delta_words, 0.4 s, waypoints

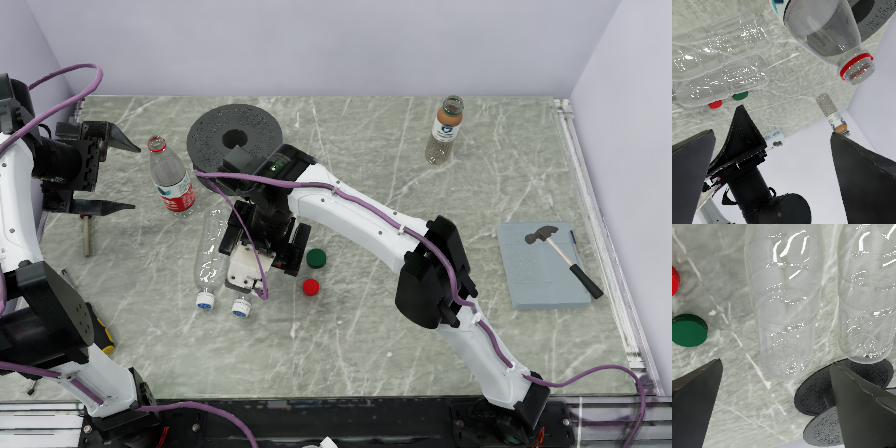R -106 839 469, -24 97 -6, -95 -22 21, 81. L -320 708 512, 29 87 41, 8 -45 89, 87. Camera 948, 2 86 52, 100 -2 0

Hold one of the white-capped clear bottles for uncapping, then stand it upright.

R left 4 down 5 away 3 tipnear 1 open 1 L right 9 up 23 near 15 tipaway 6 cw 17 tipleft 9 open 1
